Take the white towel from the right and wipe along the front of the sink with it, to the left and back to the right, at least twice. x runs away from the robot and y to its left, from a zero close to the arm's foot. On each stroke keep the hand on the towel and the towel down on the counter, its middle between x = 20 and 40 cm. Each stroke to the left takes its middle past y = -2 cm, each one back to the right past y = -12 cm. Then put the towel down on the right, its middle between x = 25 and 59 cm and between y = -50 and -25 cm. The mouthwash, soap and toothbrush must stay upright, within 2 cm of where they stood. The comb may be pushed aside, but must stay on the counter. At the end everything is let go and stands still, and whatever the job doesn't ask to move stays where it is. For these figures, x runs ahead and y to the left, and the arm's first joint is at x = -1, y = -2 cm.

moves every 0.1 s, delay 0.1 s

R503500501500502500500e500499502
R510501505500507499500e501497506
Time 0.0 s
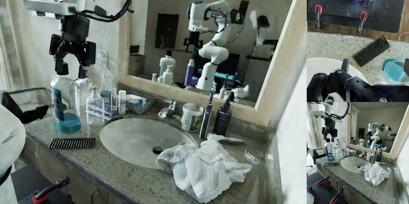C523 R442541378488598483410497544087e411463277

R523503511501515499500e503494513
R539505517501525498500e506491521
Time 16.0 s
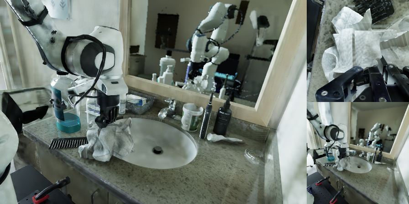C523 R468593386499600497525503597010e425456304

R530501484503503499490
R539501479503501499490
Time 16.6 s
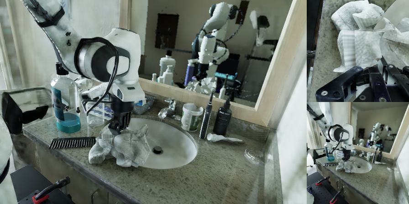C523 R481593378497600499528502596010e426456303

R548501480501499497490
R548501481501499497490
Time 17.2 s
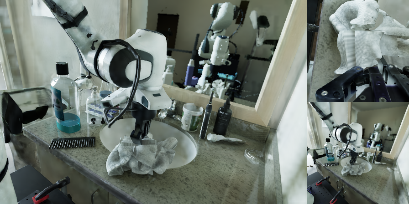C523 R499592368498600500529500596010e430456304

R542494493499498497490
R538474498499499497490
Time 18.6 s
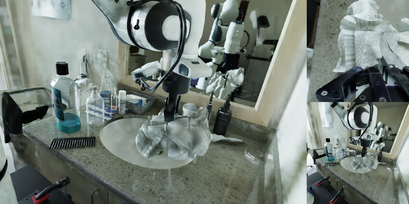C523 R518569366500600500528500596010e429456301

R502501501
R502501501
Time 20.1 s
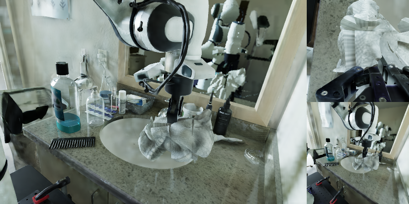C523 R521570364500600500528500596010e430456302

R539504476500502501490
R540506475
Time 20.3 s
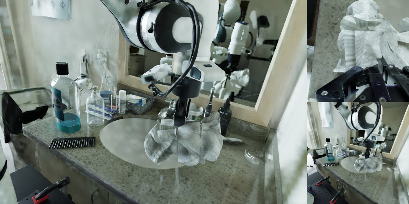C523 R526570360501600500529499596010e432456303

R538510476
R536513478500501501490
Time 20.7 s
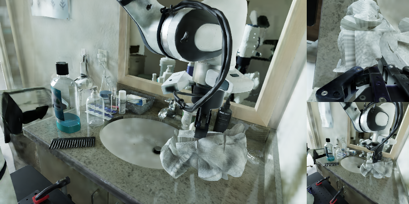C523 R538572351501600499531501595010e438456306

R518519488
R512522492
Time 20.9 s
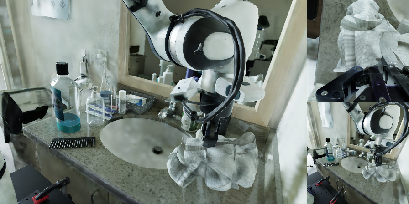C523 R542575346501600498532501595010e441457308

R507522495
R505523496
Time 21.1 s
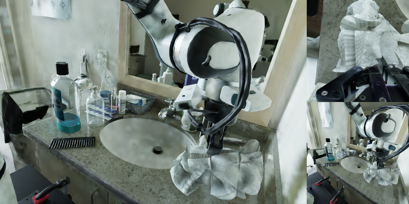C523 R544579344501600498532502595010e444457310

R503517498
R499516499
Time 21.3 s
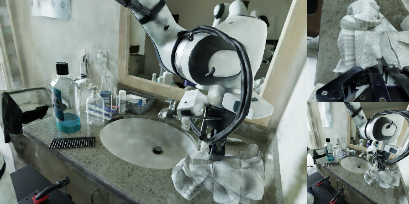C523 R546582343501600498532502595010e446458311

R497515501
R496514502503500501490
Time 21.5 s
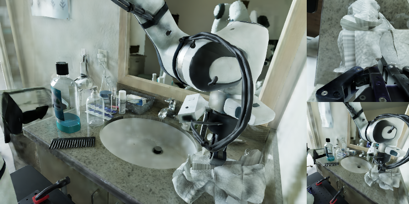C523 R546584342501600498532502595010e447458312

R494514502503500501490
R493513502503501501490
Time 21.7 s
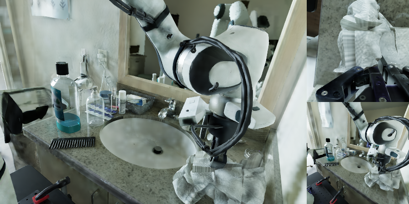C523 R547586341501600497532502595010e448459313

R493513502503501502490
R493512502503501502490
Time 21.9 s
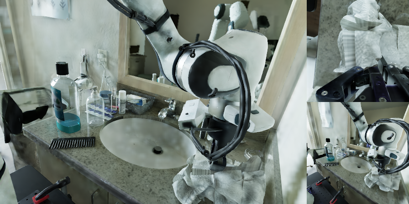C523 R547587341501600497532502595010e449459313

R493512502503500501490
R493510502503500501490
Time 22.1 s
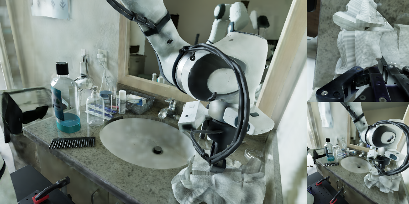C523 R547588340501600497532502595010e450459314

R492508503503500501490
R492505503503501502490
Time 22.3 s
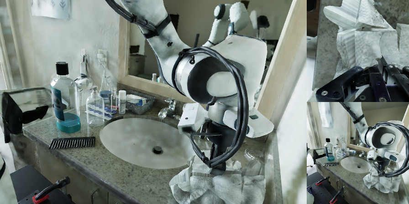C523 R547589340501600497532502595010e450459314

R492503504503501502490
R493503504503501502490
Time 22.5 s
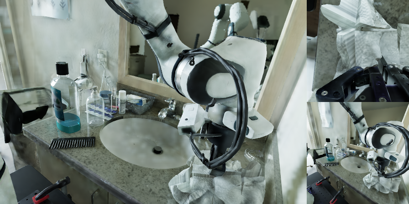C523 R547590340501600497532502595010e450459314

R493503504503501502490
R493502503
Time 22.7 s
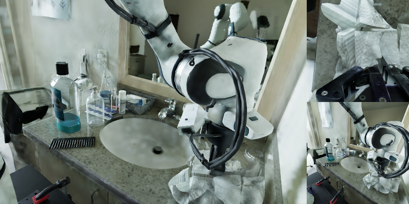C523 R547590340501600498532501595010e450459314

R495502502
R496501501
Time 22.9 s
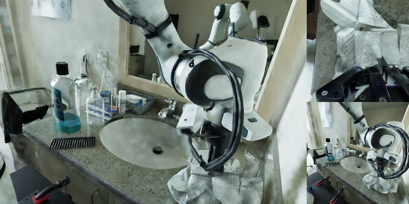C523 R546591341500600499533501595010e450459314

R498499501
hold
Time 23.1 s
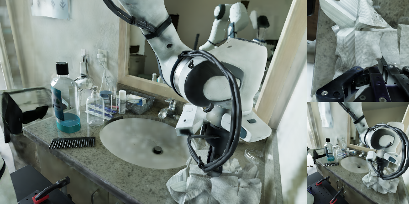C523 R545591341499600500533500594009e450459314

R500498501
R500498501
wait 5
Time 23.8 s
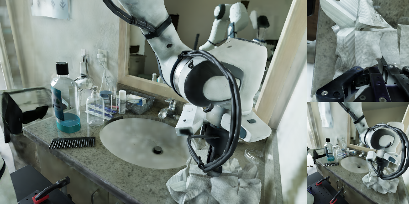C523 R545591341499600500533500594009e450459314

R499499501500500500540
R499500501500500500540
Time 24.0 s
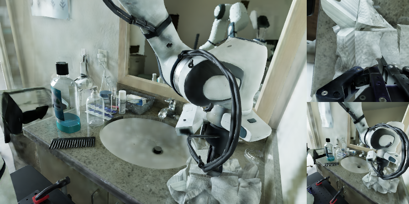C523 R545590341500600500533500594009e450459314

R499500500500500500540
R499501500500500500537
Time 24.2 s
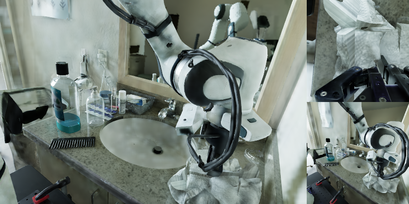C523 R545590341500600500533500594017e450459314

R499501500500500500527
R499501500500500500518
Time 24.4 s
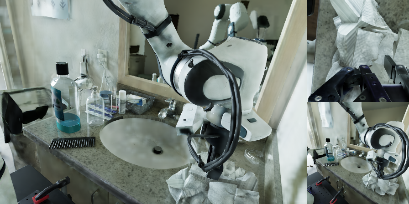C523 R545590341500600500533500594037e450459314

R499501500500500500508
hold
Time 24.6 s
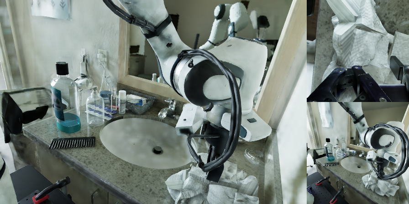C523 R545590341500600500533500594050e450459314

hold
hold
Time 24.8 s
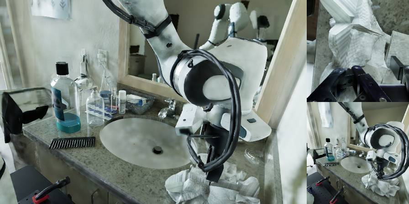C523 R545590341500600500533500594050e450459314

hold
hold
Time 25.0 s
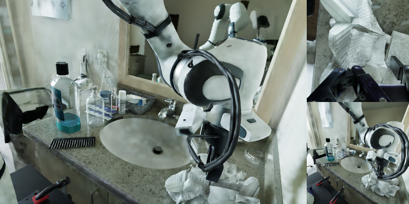C523 R545591341499600500533500594050e450459314

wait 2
R500490500
R500480500
R500466500
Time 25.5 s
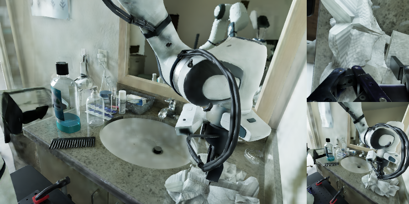C523 R545590341500600500533500594050e449459313

R499455499
R499440497
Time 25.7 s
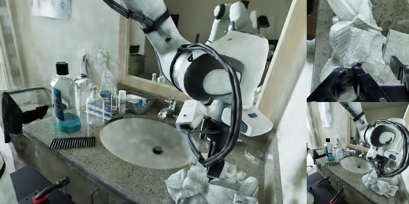C523 R545586342501600502533498595050e447458312

R500429495497500501500
R500425494496501501537
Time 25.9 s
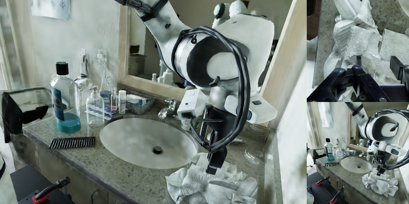C523 R545578343500600503532497595050e443457309

R500426493496501501537
R500449492496502501535
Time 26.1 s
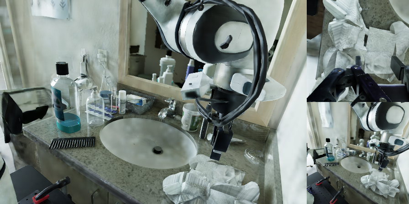C523 R545567343500600504531496595057e439456305

R501472491495502501525
R502491491494502501515
